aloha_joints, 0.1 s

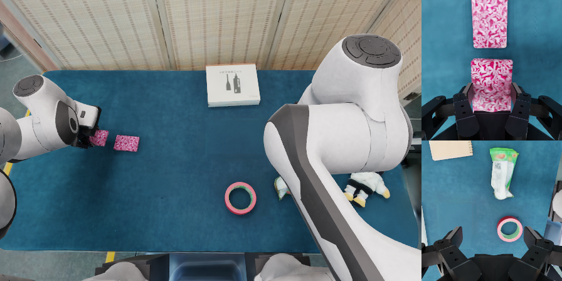R joints 0 -40 -1 -153 0 112 44, 328 -252 302, -2 0 -100, -100 -2 2, 85. L joints 8 14 5 -139 -3 154 70, 485 367 69, 2 0 -100, -99 16 -2, 52. Camera 127 -46 882, 36 0 -93, -5 -100 -2
[0.147, 0.246, 0.089, -2.424, -0.047, 2.692, 1.216, 0.62, 0.006, -0.700, -0.010, -2.675, -0.007, 1.955, 0.772, 1.00]

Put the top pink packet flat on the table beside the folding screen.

[0.186, 0.334, 0.093, -2.352, -0.061, 2.685, 1.268, 0.15, 0.006, -0.700, -0.010, -2.675, -0.007, 1.955, 0.772, 1.00]
